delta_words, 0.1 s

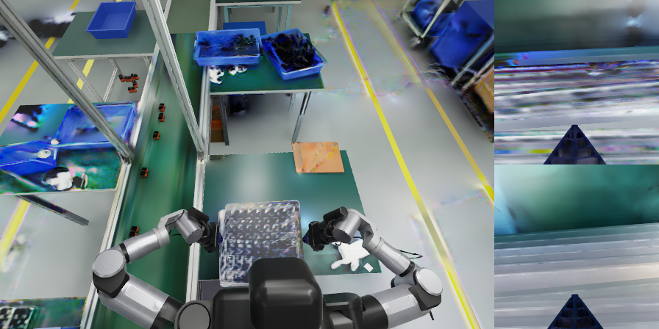R 245 1093 225, -32 95 0, -3 -1 -100, 0. L -127 1094 226, 32 95 0, 1 0 100, 0. Camera 1243, -1 87 50, 100 1 0

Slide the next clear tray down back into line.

R left 13 up 4 away 1 tipaway 0 L right 13 up 3 tipaway 0
